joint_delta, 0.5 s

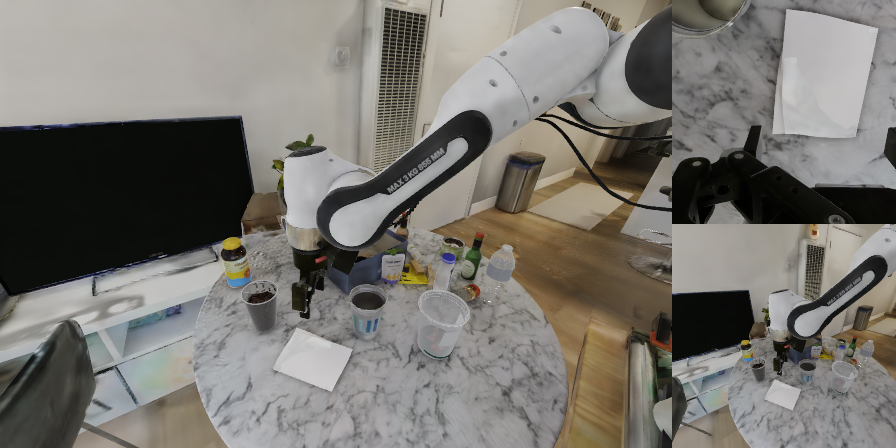R joints 10 41 23 -92 -21 130 8, 605 340 162, 1 0 -100, -54 84 -1, 88. Camera 221 598 606, 68 -57 -46, -65 -76 0

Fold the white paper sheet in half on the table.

done
